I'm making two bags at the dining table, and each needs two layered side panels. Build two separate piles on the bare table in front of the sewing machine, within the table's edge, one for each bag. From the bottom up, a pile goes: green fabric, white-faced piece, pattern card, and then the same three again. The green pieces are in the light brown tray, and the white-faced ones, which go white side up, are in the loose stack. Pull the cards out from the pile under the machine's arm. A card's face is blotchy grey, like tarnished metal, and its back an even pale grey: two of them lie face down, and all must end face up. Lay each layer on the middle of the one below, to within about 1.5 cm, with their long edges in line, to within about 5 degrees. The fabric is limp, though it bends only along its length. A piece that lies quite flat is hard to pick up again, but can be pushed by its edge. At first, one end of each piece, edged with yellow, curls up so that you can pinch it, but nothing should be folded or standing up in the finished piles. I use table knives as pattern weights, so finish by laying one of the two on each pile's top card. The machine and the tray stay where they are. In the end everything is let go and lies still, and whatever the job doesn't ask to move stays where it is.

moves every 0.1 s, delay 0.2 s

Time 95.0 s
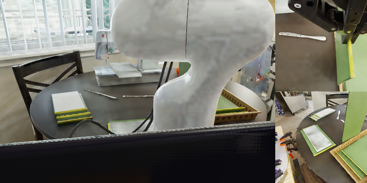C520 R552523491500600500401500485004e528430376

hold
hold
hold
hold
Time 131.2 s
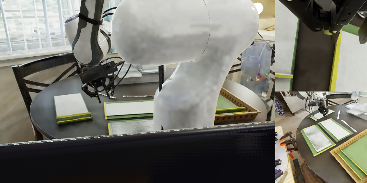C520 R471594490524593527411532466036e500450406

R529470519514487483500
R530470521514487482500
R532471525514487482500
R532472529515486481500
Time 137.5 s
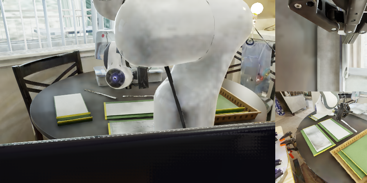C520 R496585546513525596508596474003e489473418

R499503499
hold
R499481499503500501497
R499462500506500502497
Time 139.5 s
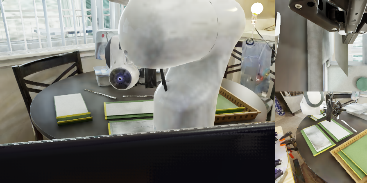C520 R503571518513519597505598480001e490453403

R509477446505498501498
R507477455505498501498
R502476455504504502498
R498475456504510502498
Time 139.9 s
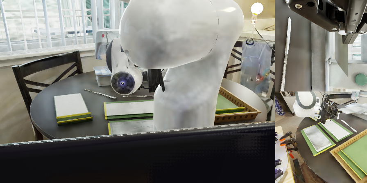C520 R506571507514519597505598480001e492449398

R491475464503517502498
R484476472502521500498
R481477481501524499498
R482480488500525499498
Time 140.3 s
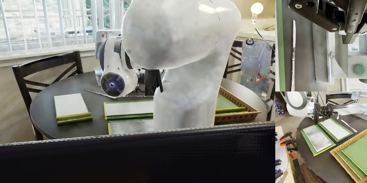C520 R506570497525520595499598480001e491445394

R483483493499525499498
R486486495498526499498
R488491495497526498498
R489495495497527498498
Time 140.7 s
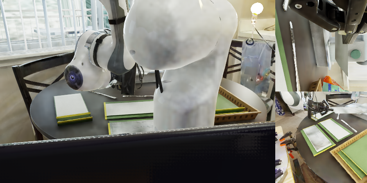C520 R499567493548522585491598480001e488445390

R489497495498527496498
R490498495498528495498
R490499494497528495498
R490499494496528495498
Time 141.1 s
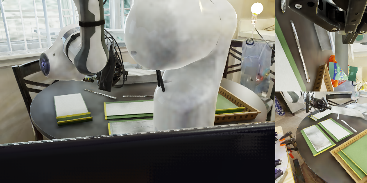C520 R493567492567528568481596480001e484448391

R490499493496528495498
R491500493495529495498
R491502492494530495498
R491504492494530495498
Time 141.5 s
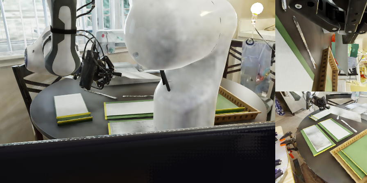C520 R486568491582531548474595483001e477456395

R490505491493530496498
R489506490493531496498
R494503491493523496498
R494502491493522497498
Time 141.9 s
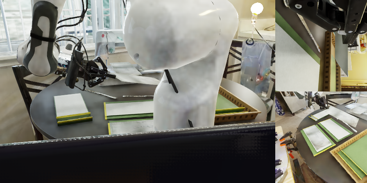C520 R481570490592533524469595489001e472468401

R495501489492521497498
R494499487492521497498
R497497488493516497498
R497497488493515497498
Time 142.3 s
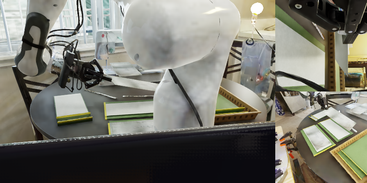C520 R478573489594533506467594493001e469480406

R498496487493515498498
R497495486493516498498
R496495487493517499498
R497495488493515499498
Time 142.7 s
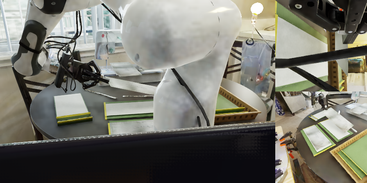C520 R475575489594534495466594495001e469491410

R500495489493512499498
R502494489493509498498
R504492488493507498498
R504490487494506498498
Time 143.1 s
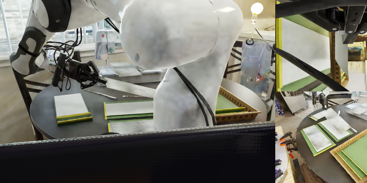C520 R473576489593534486465594498001e469500412

R505489486494506498498
R506488486494506498498
R506489488495505499498
R505492491496504499498
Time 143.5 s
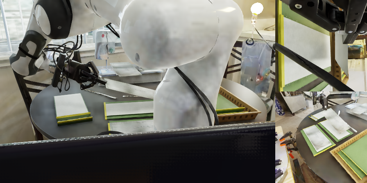C520 R473576489593534484466594497001e469504413

R504495493497502499498
R502497495
R500498497
R499498498
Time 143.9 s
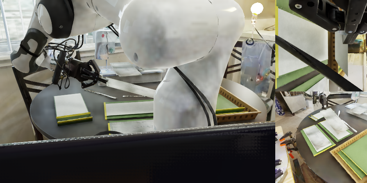C520 R474574486592532479466594494001e470504414

R500498499
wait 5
R501498500
R501498501
R501499501
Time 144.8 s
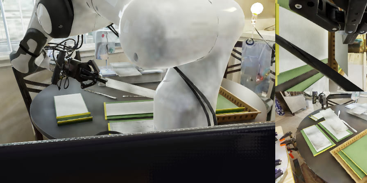C520 R474574486592532478466594493001e470504414

R501499502
R501500502
R501500502
R501500502
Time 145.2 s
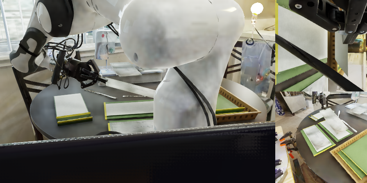C520 R474574485592532478466594493001e470503414

R509506502501497500498
R517513501501495500498
R514525500501495502498
R509534498500497505498
R501538498499499509498
R494541497499500513498
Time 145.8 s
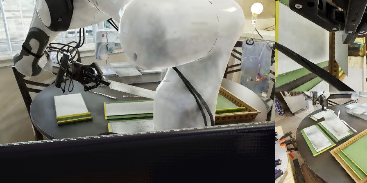C520 R477578486593532482466594492001e470500414

R492538497498501517530
R492536497497502520530
R495531498497503522528
R499524497496503521518
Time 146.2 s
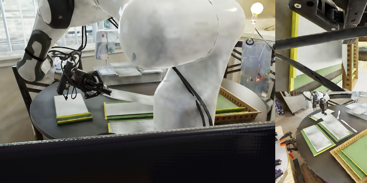C520 R477587486591539484460591489008e472498414

R500518497496503521509
R499515495496503521500
R496511494495502521500
R493508493495502521500
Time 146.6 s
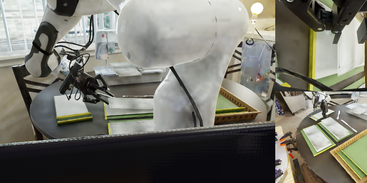C520 R478594487583553482444582488032e476491417

R485505492496501516500
R480503492497501511500
R480503493497500507500
R478494494498500506500
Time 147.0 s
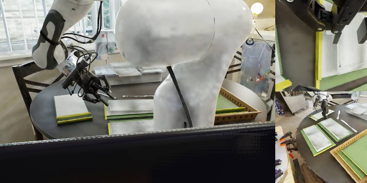C520 R477596486574565480433573486032e481484418

R478484495498501504500
R483484497498501504500
R488486498498502503500
R493493498498502503500
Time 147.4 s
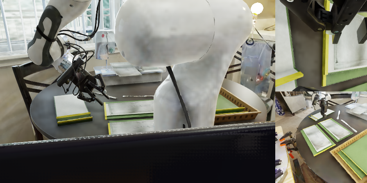C520 R472594484572567480430570485032e481482417

R496498498498502502500
R497501497497502502500
R497501497497502502500
R498501498497501501500
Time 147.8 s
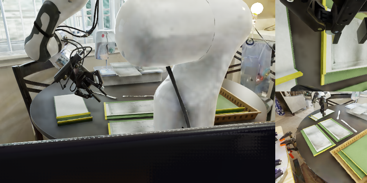C520 R470591484571568481430570486032e481480416

R498501500
R498501502
R498501503
R498501503
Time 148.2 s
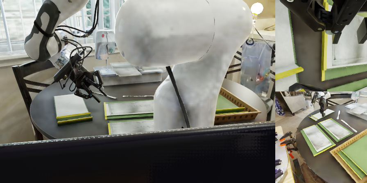C520 R470591483570568478429569485032e481480416

R498502502
R499503501
R499504501
R500503501
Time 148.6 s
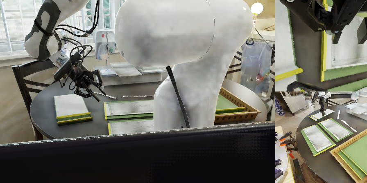C520 R469591484570568478428568485032e481480417

hold
hold
hold
hold
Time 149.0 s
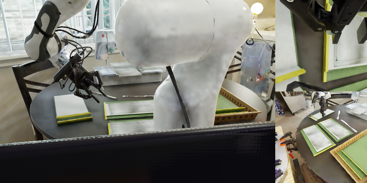C520 R469592484570568478429568485032e481482417

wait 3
R505490499506505502495
R508480499511509504495
R521473498517514507500
R532469495520517509500
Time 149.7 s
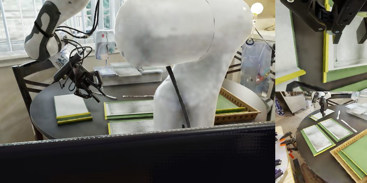C520 R469591484570568478428569487029e482480417

R544471490519518510500
R551475485518517510500
R550482482515515509500
R550488479514514508500
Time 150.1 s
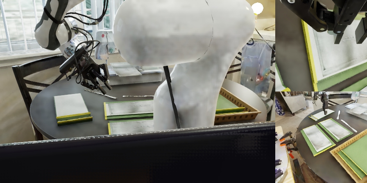C520 R476584487562576480424564508027e488469415

R549492479513514507500
R549494480513514507500
R537495482511511507500
R538495483510510507500
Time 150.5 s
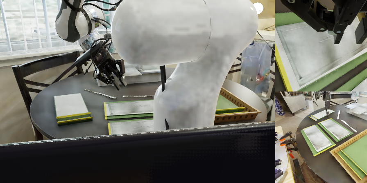C520 R491580486555581482423558526027e497456410

R539496484510511507500
R544497484511512507500
R535498486509510506500
R537498486509510507500
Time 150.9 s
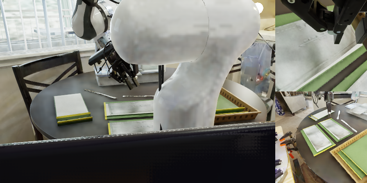C520 R503579484550585483424552538027e504449406

R538498486509510507500
R542499486510511507500
R534499487509510506500
R535500487509510507500
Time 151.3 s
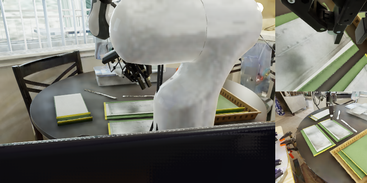C520 R515579483545588484425547547027e509445403

R535500487509511507500
R540501487509512508500
R532500488508510506500
R534501488508510506500
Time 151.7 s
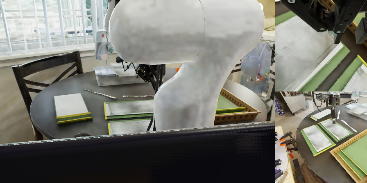C520 R527580481540591486428541557027e514442401

R535501488509510507500
R539503488509512508500
R532501489508510507500
R533502489507510507500
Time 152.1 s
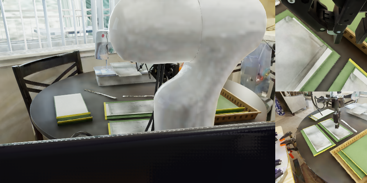C520 R539581480535593487433534566027e519441399

R534502490508510507500
R538504490508511508500
R531503491507508507500
R533504491507509507500
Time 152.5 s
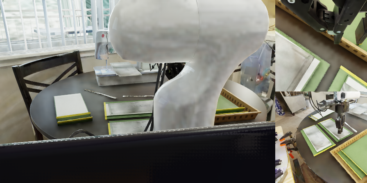C520 R551582479529595488440528575027e523440399

R534505491508511508500
R539507492508513508500
R531506493507509506500
R533509494507511507500
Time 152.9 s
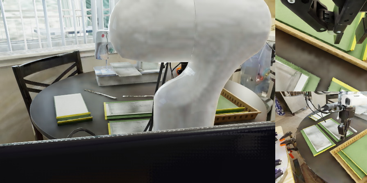C520 R562583477522597490447520582027e528440399

R533513495508513508500
R531514496507513508500
R531516497507515508500
R526516499507516508500
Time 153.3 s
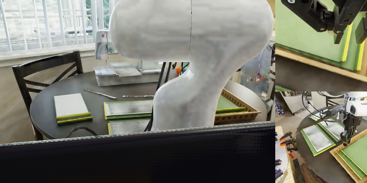C520 R573585475514599493457513589027e533441399

R520515503507515507500
R513516504506511506500
R508517505505508504500
R505517505504506503500e506510511
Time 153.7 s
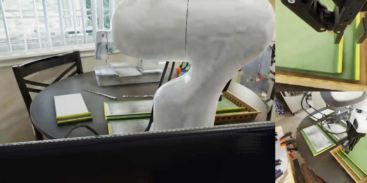C520 R580588473505600495471506595027e539443400

R503516505504504502500
R504514504503503501500
R505513504503503500500
R506512503503503500500
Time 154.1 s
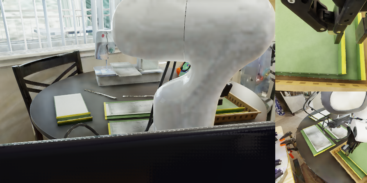C520 R581592474500600497476503597027e541445403

R506511503503503500500
R506509503503503500500
R505506503503502500500
R505504503503501499500
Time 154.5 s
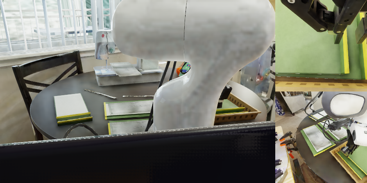C520 R581595474499600497479503598027e541447405

R504502502503501499500
R504502502503501499500
R504502502503501499500
R503502501
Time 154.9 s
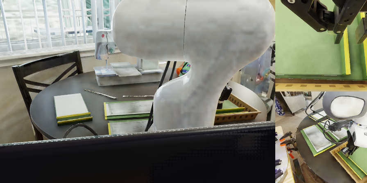C520 R582596474499600497479502598027e542447405

R501502499
R500501498
R499500497
R498499498
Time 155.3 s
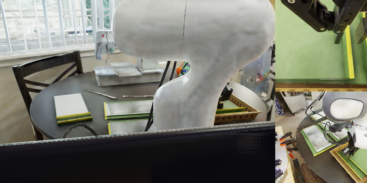C520 R583597475500600500480500598027e542448406

R498499498
R499498499
R499498499
R500498499
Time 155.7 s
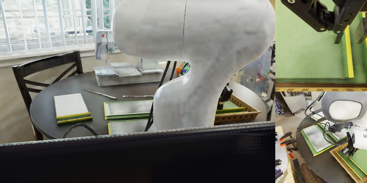C520 R583597475500600500480500598027e542448406

R500498499
R500498499
R500504499
R501510499
R501514500
R500517503
R501515504
R501513504
R502509505
